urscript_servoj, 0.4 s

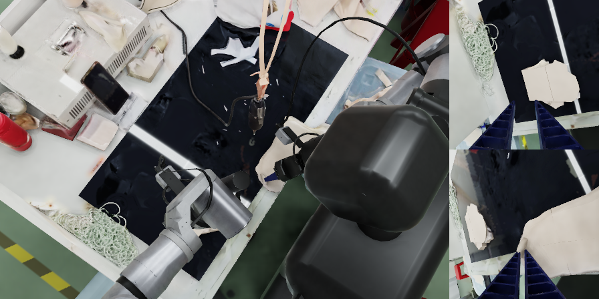R joints -7 -62 63 -139 6 45 27, 210 -80 32, 51 45 -74, -32 -70 -64, 8. L joints -92 58 -83 -131 68 86 8, 329 140 161, 34 12 -93, -26 -94 -21, 31. Camera 157 207 1226, 16 -23 -96, -83 -56 0
servoj([-0.1260, -1.0818, 1.1038, -2.4277, 0.1133, 0.7846, 0.4745]) # right
rq_move(235) # right
servoj([-1.5979, 1.0196, -1.4491, -2.2951, 1.1793, 1.5070, 0.1320]) # left
rq_move(180) # left

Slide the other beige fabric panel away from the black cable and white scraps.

servoj([-0.1484, -0.8568, 1.1225, -2.3701, 0.1755, 0.9398, 0.4670]) # right
rq_move(255) # right
